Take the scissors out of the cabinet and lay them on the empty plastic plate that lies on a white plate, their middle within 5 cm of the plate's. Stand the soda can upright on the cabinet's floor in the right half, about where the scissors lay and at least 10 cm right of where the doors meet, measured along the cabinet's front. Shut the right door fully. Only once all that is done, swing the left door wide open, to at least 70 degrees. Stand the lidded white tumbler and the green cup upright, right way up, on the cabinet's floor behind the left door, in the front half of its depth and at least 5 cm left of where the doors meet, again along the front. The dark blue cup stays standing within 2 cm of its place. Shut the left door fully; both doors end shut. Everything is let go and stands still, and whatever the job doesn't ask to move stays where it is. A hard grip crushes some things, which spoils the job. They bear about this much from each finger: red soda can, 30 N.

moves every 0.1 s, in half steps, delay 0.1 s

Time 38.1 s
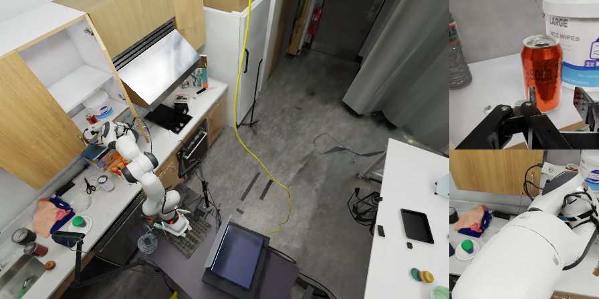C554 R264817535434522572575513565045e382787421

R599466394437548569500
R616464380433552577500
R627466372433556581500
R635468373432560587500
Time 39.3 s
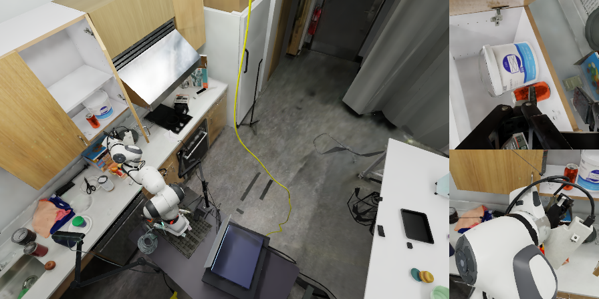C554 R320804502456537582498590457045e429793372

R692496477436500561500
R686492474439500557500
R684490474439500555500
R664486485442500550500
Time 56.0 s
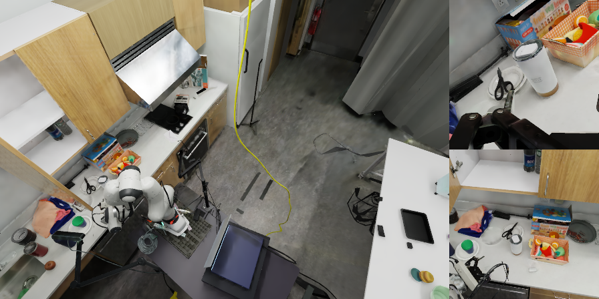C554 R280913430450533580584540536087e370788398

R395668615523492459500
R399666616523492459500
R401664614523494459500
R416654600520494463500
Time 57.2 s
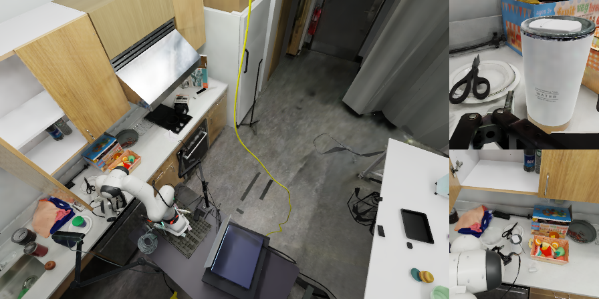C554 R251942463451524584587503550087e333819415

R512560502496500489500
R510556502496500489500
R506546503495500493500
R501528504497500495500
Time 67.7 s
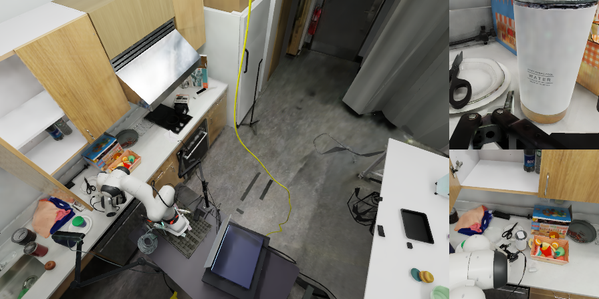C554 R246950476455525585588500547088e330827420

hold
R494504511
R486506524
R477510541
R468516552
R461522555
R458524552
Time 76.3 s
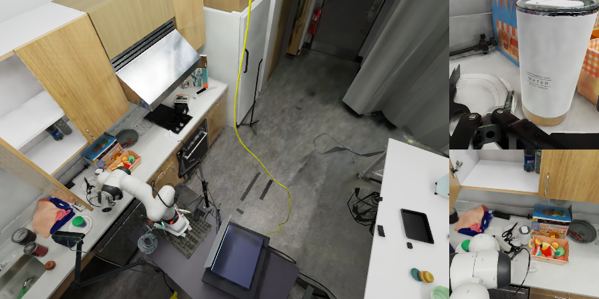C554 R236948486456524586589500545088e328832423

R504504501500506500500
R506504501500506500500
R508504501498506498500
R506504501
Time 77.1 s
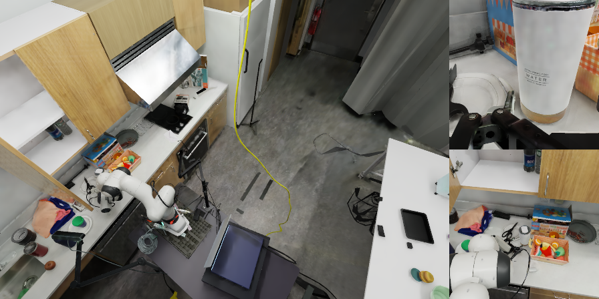C554 R237949486458525588590501543088e328833423

hold
hold
hold
hold
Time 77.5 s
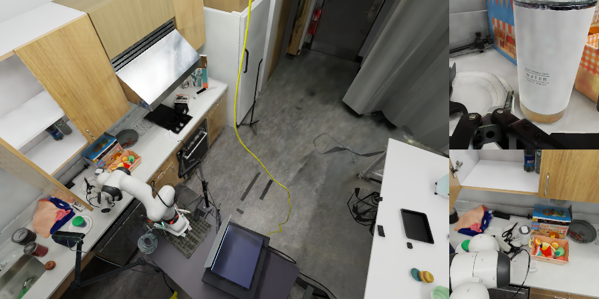C554 R237949486459525588590500543088e328833423

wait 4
R493506509
R485512520
R477518531
R474524538
R472524540
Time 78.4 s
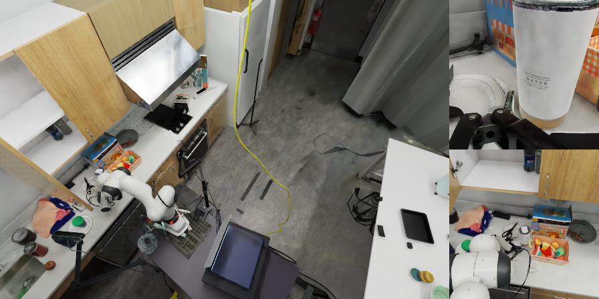C554 R236950489459524588591499542088e327835423

R474524540
R476520539
R478518539
R478514537
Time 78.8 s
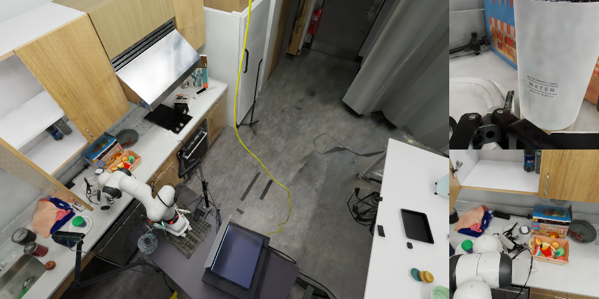C554 R233952494460524588591499542088e326839425

R478512537
R480510537
R480510537
R480510535
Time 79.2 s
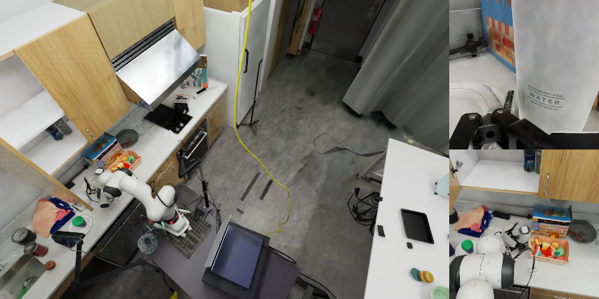C554 R231953499460524588591499541088e326842426

R482510536
R483510532
R485510530
R486508522
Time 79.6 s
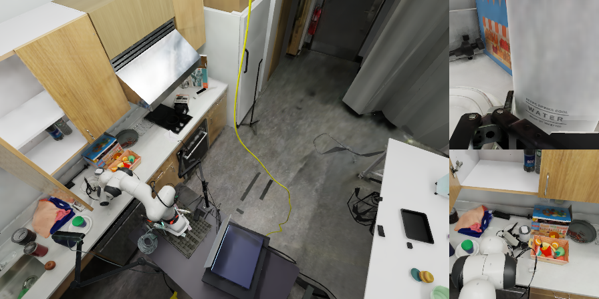C554 R229954503461525589591499541088e326844428

R489508517
R490506511
R491504507
R491504507
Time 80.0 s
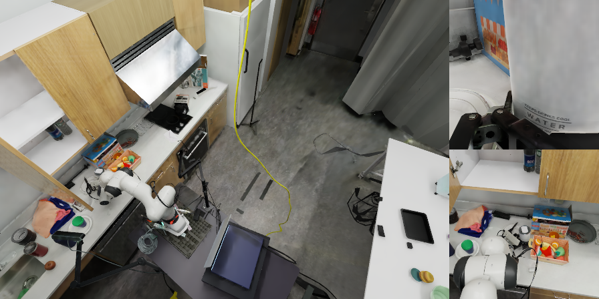C554 R229954505461525589591499540088e326846429

R493502505
R495502507
R497502506
hold
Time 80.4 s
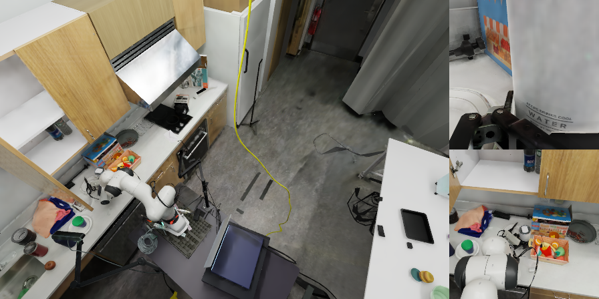C554 R228955505459525588590499543088e326846429

hold
R499502496
R499500496
hold
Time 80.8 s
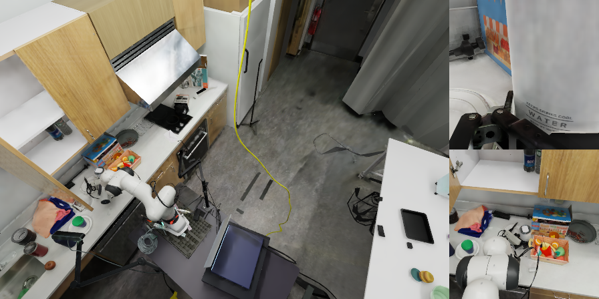C554 R228955506459525587590499543088e326846430

hold
hold
hold
R502498500502502502482
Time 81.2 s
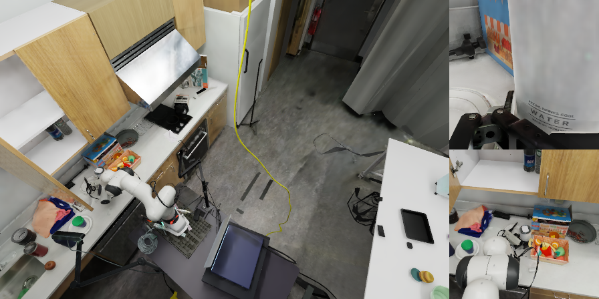C554 R227955505458525587590499543088e326846430

R502498500502502502482
R502498500502502502483
R502498500502502502489
R502498500502500502489
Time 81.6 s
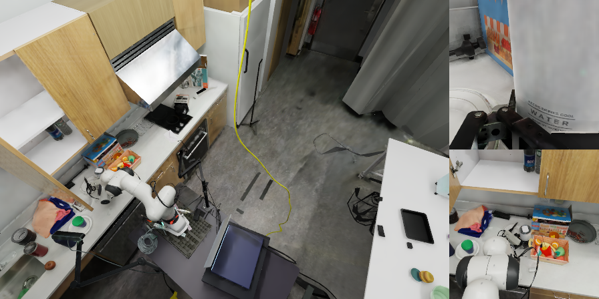C554 R227955505459525587590500543081e326846430

R502498500502500500489
R500496498
hold
R500490498
R499484496
R497472493
R495460491
R492452489
R490444488
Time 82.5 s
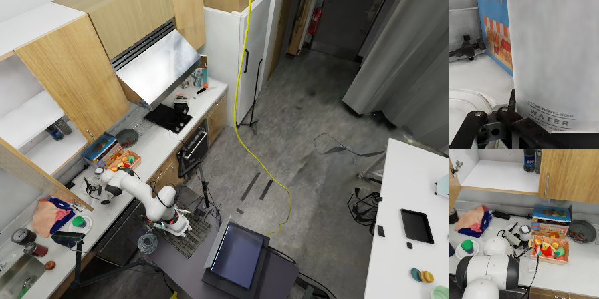C554 R227955505459525588590500543081e326846430

R493448491
R497454491
R503462492
R505468493
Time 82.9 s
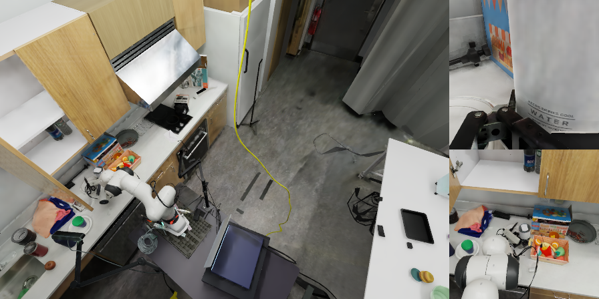C554 R225952505458524587590502543081e326845430

R507470493
R507470493
R507472493
R509478495
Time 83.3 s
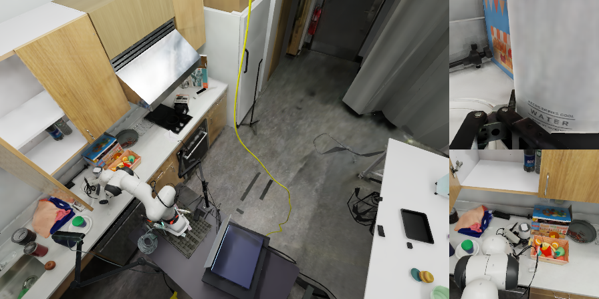C554 R225950504458524587590501543081e326844429

R510486498
R508496499
R506504503
R501508504
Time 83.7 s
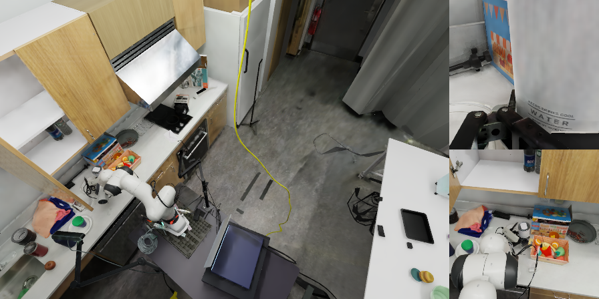C554 R226947503459524588590499543081e327841429

R497506504
R494506501
R494504501
R494506499
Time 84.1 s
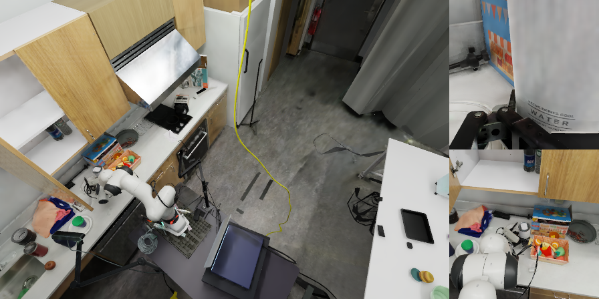C554 R227947504459524588590499543081e327840429

R494504501
R494504501
R495504503
R495504503
R495500493
R497498481
R502490460
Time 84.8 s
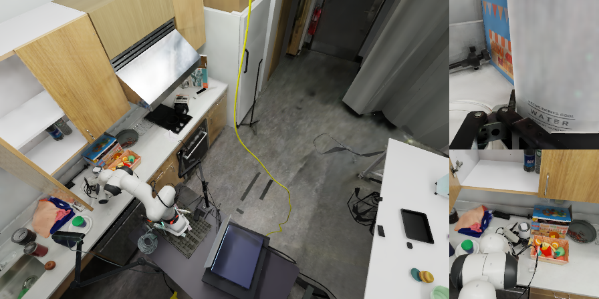C554 R227947503459525588590499543081e327840428

R509484443
R523470429
R539458421
R554444423
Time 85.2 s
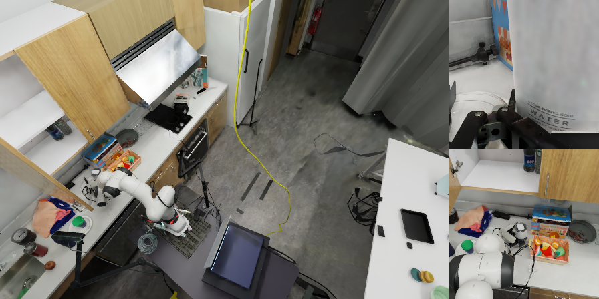C554 R226948496458525587590499543081e326839425

R564434427
R564438441
R560442453
R549456469
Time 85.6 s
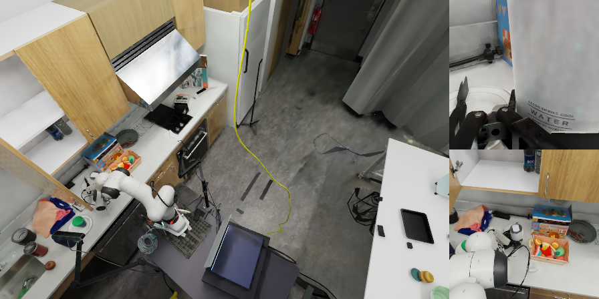C554 R230943487458525587590499543081e328832421

R537468481
R528476488
R524482492
R520482491
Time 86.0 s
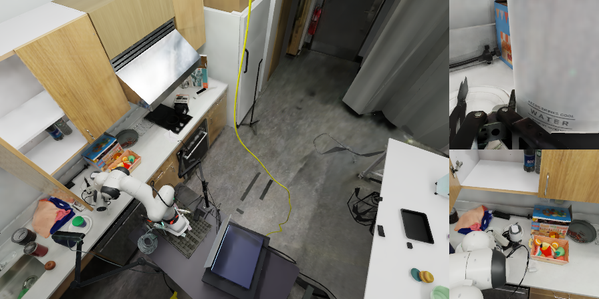C554 R233940485458525587590499543081e329827419

R519482493
R515482492
R511486494
R507490497
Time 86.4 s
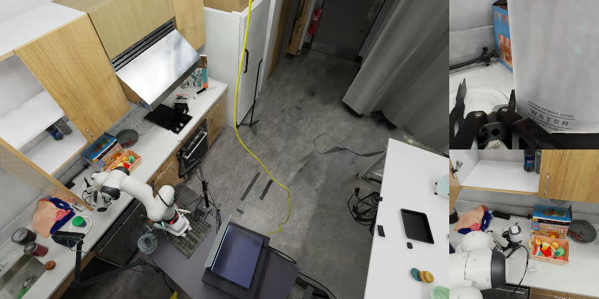C554 R235939484459524588590499543081e330826419

R504496501
R501502504
R499506506
R497506504
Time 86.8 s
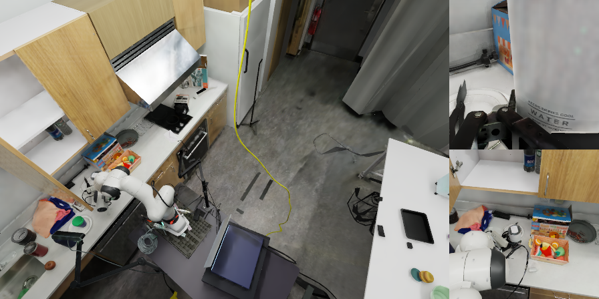C554 R236937484459524588590499543081e331824419

R496506501
R494504499
R492504499
R494504499
R494504501
R494504501
R499488496
R505470491
R517432480
R529396472
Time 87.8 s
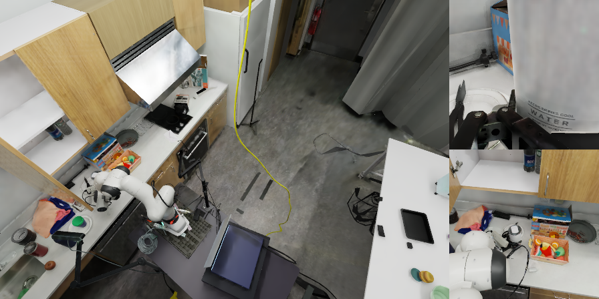C554 R236937484459524588591500542081e332823419

R542350464500498500490
R555320458500496498490
R561302459499494496490
R563300461497490493490
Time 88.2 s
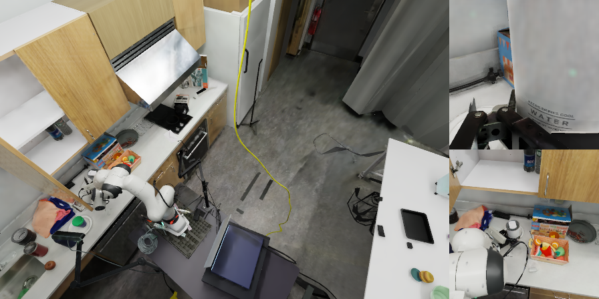C554 R237919480456522587589501545081e340812416

R558302468497488493490
R554306478497486493490
R549310485497486495490
R544312489497486495490
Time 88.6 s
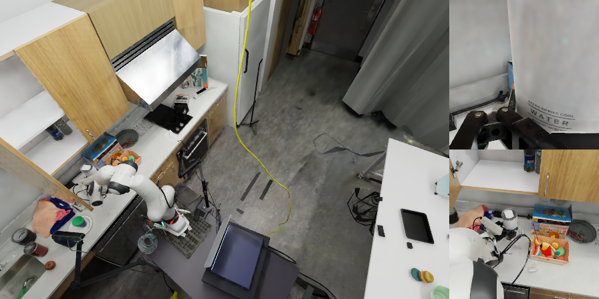C554 R240890476450522584586501551081e358795411

R540312488497484495490
R536314487497484495490
R534312487497484495490
R532312487496482497490
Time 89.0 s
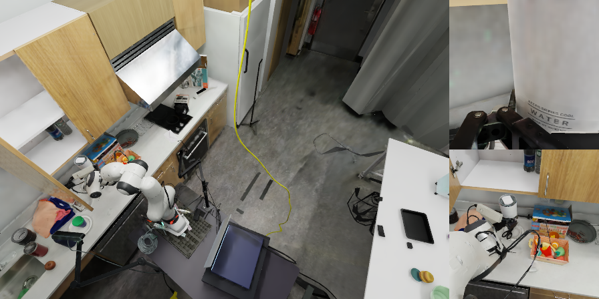C554 R243863475443523579581500559081e377786406

R528312486496482497490
R522310487498482500490
R498322500498482500490
R472336510498482502490
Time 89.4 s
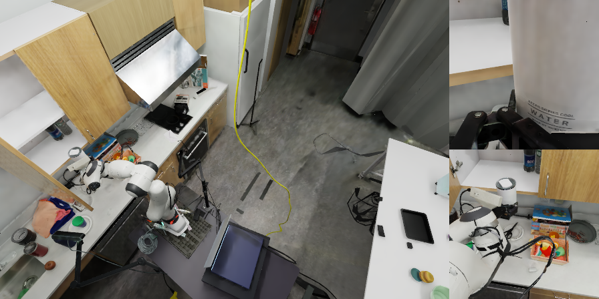C554 R247837473436524573575499566081e391782401

R430376536498484502490
R394412556498486502490
R357456577498488500490
R324492592496490499490
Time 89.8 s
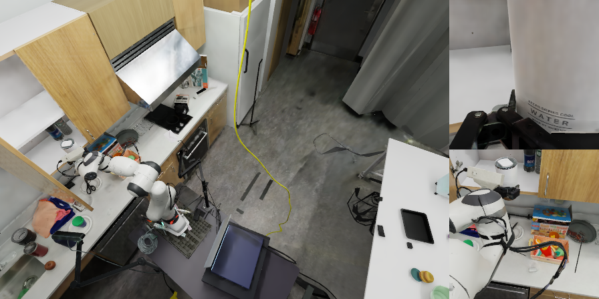C554 R243818477432523570571499570081e391783402

R311512596496490499490
R307518596496490499490
R336518578498492502490
R365510562499492504490
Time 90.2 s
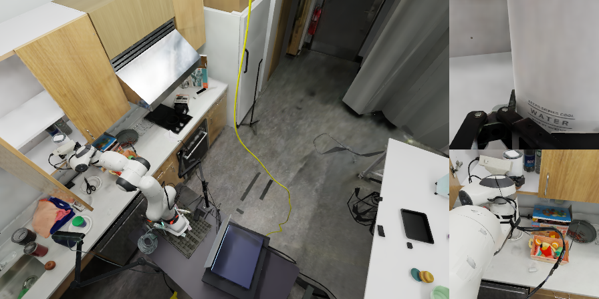C554 R222821490431526568570499571081e372788412

R405510538501492504490
R436510520501492504490
R458506510501492504490
R473504504501494504490
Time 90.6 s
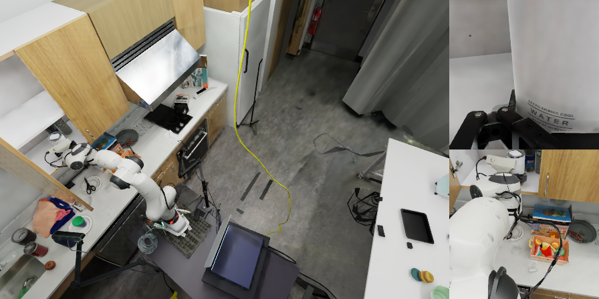C554 R211827496431526567570499572081e360795419

R478500501499494504490
R480500499499494504490
R480500499499494504490
R480500499499494504490
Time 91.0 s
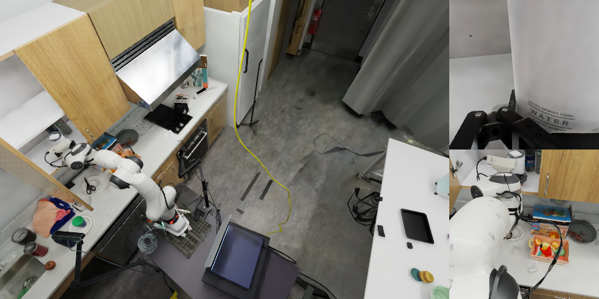C554 R210827496431525567569499572081e359796419

R480500499499494504490
R480500499499494504490
R482500499
R484500500
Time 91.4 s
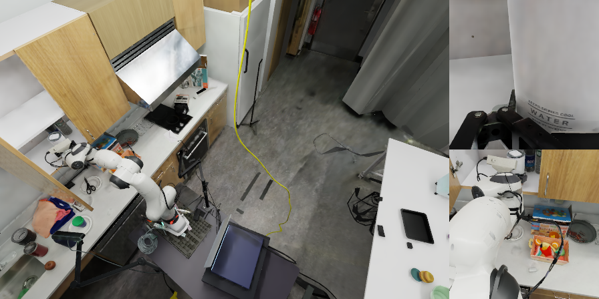C554 R209827496429525566568499573081e359796420

R488500500
R492500497
R496500497
hold
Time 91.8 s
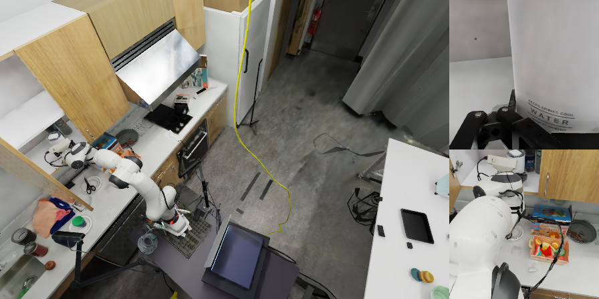C554 R207827497428524565567500574081e357797421

hold
R504500499
R504500499
R504500499
R504500499
R504500499
R504500499
R504500499
R504500499500502500514
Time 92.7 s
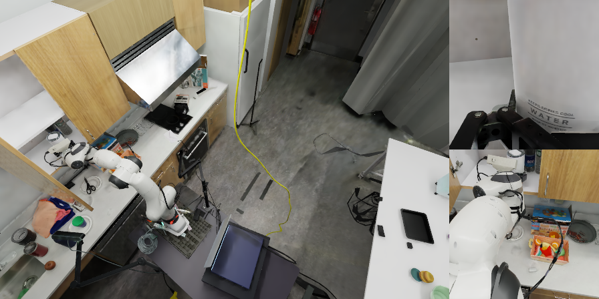C554 R207827496428524565567500574081e357797420

R504500499500502498507
R504500499500502498507
R504500499
R513500494
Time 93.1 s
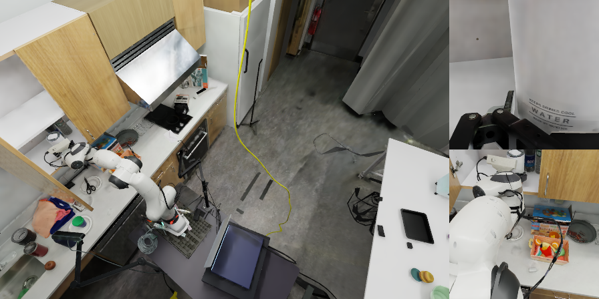C554 R207827496428524565567500574088e357797420

R522500489
R534500479
R543500470
R557496460
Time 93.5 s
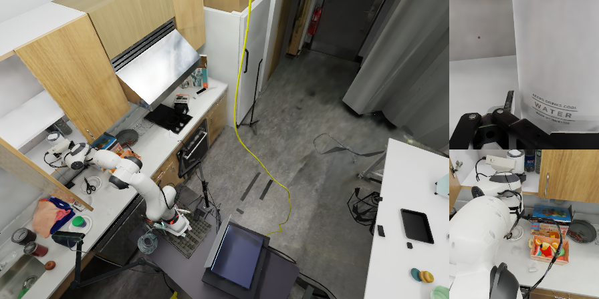C554 R208827495428524565567500574088e358796419

R566494454
R577494445
R584492438
R600500428499500496500
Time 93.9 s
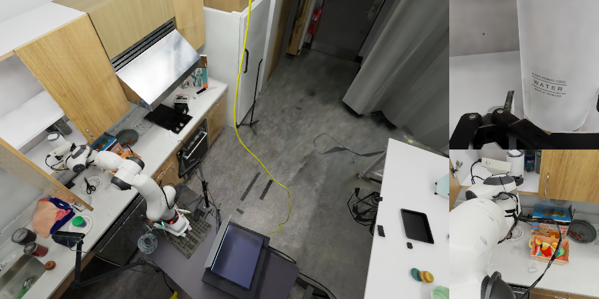C554 R214827488428524565567501574088e364792415

R612504418495498493500
R622530406492494489460
R626552392488490484460
R606596393483484481460
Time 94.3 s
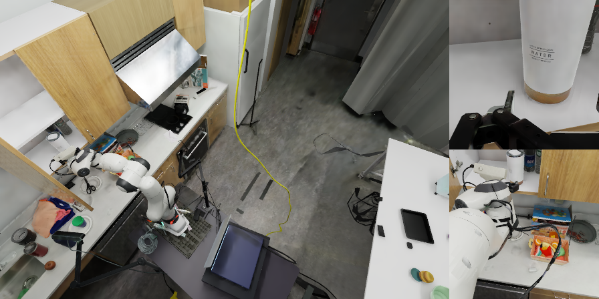C554 R226828478427528563565501576079e376786409

R582628401479482479460
R549654417477480476475
R521668430477478476483
R503674440479476477500
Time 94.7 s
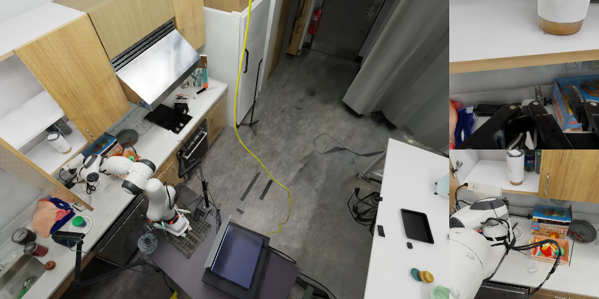C554 R237846463426542552558502581032e384784406

R488676446479476477500
R479680450480476475500
R475682450480476475500
R471676441483476477500
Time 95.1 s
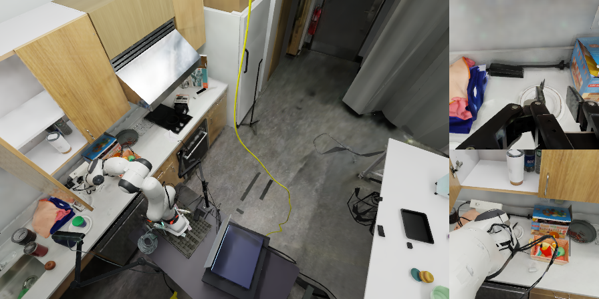C554 R239872454427556539550504587030e377786409

R466668432485478481500
R464660418486480486500
R466652406485482490500
R468640396488486496500
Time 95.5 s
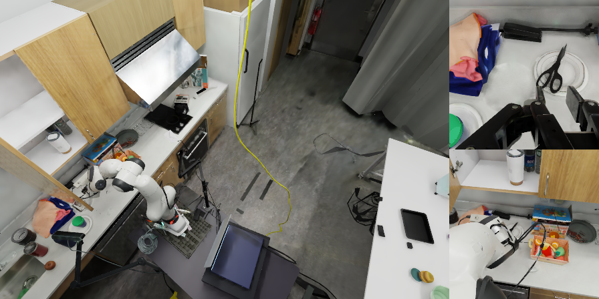C554 R238897443430566528542506591030e365791413

R471632386490490500500
R473618374493492509500
R481610363494496513500
R490596357493498517500
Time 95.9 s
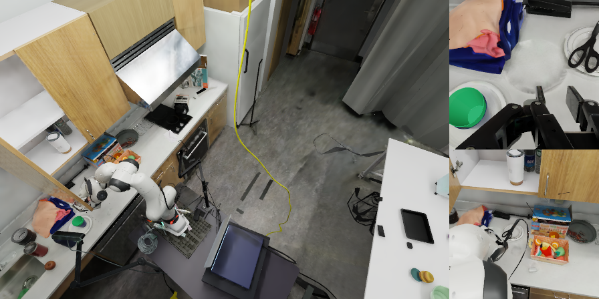C554 R235917425428566522537510592030e355797415

R496586354495500519500
R498570368497500518500
R496558382497500518500
R495540414498500514500
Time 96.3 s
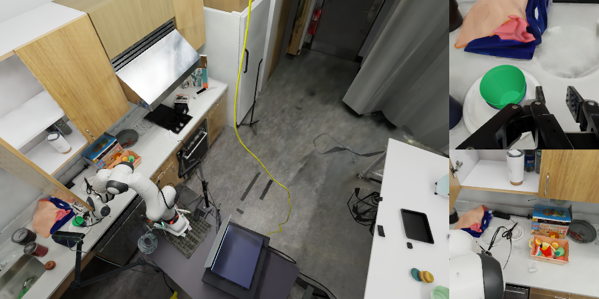C554 R234930404423560521536515592030e348802413

R495528441498500510500
R496516471
R498508488
R499502496
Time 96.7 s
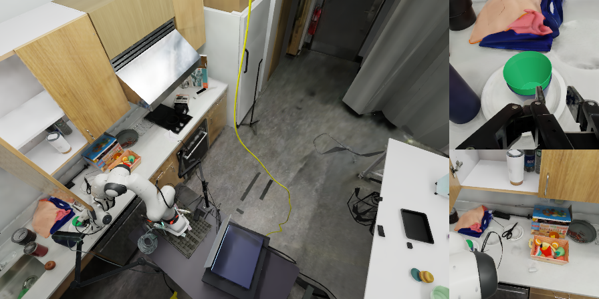C554 R234934395420557521536516592030e344805411

R499500496
R499502496
R499502496
R499502496
hold
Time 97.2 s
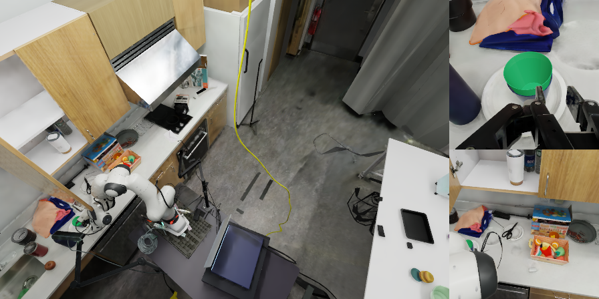C554 R234934395420556521536517592030e344805411

hold
R501504504
R501502504
hold
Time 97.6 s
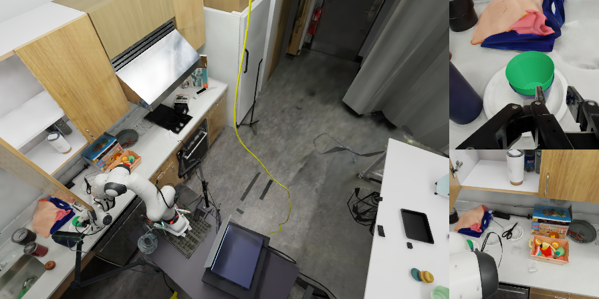C554 R234935394420556521535517592030e344805412

hold
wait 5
R483502507
R466504513
R437510527
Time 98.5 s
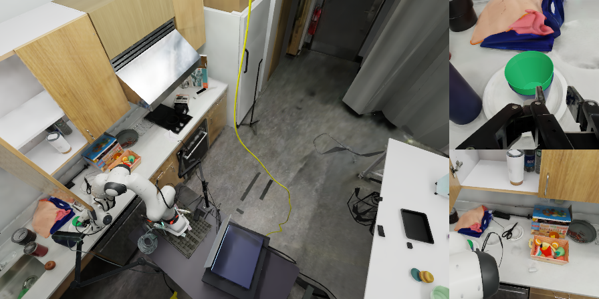C554 R233935395420556521536517592030e344806412

R413518539
R409532541
R416544536
R431556526499496494500
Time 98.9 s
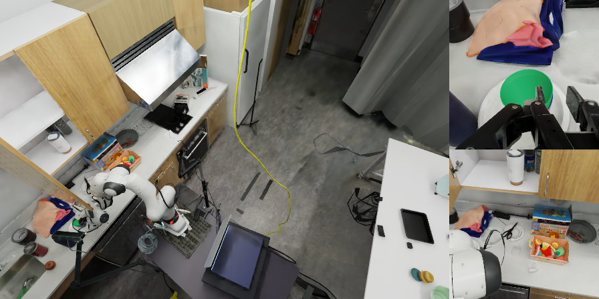C554 R225934400419554522537518591030e341809414

R445560516499496494500
R458556510
R465548505
R473532502
